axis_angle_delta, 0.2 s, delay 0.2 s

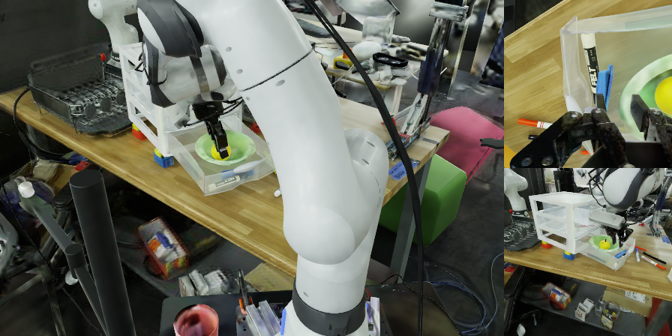R 568 164 144, 3 -21 -98, 96 27 -3, 28. Camera -531 169 793, 84 -7 -54, -8 -100 0

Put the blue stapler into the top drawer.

position: -0.4 0.2 -1.7; rotation: -0.26 0.93 -0.25 4.7; gripper: 2.8
